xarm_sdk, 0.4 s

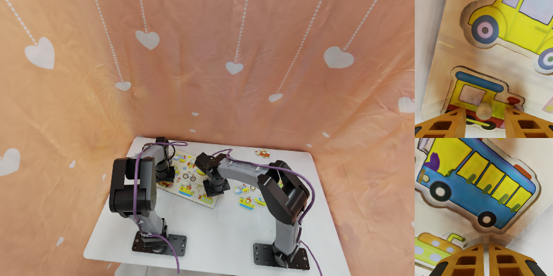R 217 29 19, -1 -2 -100, 35 -94 2, 0. L 251 264 19, -2 -1 -100, 14 -99 0, 27. Camera -109 62 811, 63 3 -78, 9 -100 3
right.set_servo_cartesian([217.0, 29.3, 18.7, 178.9, 0.8, 20.3])
right.set_gripper_position(0)
left.set_servo_cartesian([250.7, 263.9, 19.5, 179.9, 1.3, 7.9])
left.set_gripper_position(251)

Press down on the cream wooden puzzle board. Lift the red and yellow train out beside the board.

right.set_servo_cartesian([216.0, 29.3, 9.5, 179.5, -0.3, 20.2])
left.set_servo_cartesian([257.2, 264.0, 19.5, 179.7, -0.1, 7.4])
left.set_gripper_position(180)
